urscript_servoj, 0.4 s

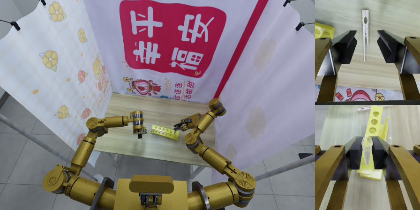R joints -26 114 153 -89 154 -126 70, 470 -161 181, 4 67 -74, 100 -6 -1, 14. L joints -4 89 0 -70 106 -93 -91, 452 116 104, 33 5 -94, -14 99 0, 33. Camera -109 -7 1358, 55 0 -83, 3 -100 2
servoj([-0.4456, 1.9818, 2.6654, -1.5507, 2.6875, -2.1919, 1.2206]) # right
rq_move(215) # right
servoj([-0.0639, 1.5458, 0.0079, -1.2219, 1.8535, -1.6251, -1.5899]) # left
rq_move(162) # left

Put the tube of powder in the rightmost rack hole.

servoj([-0.4814, 1.9899, 2.6754, -1.5661, 2.7046, -2.1688, 1.2003]) # right
rq_move(255) # right
rq_move(156) # left
